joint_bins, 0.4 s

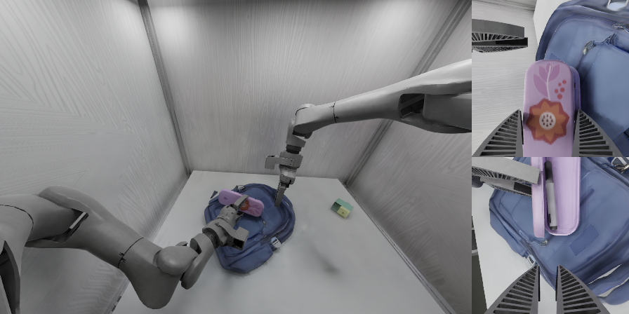R joints 62 -38 -129 -92 62 -51 60, 433 -163 171, -30 18 -94, 90 -29 -34, 25. L joints -15 50 132 -146 11 73 31, 440 -11 141, 79 -48 -37, -31 21 -93, 83. Base. Camera 45 26 675, 83 0 -55, -1 -100 0

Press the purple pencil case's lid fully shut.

132 127 124 126 130 130 127 58 132 129 125 128 138 128 120 164 128 128 128
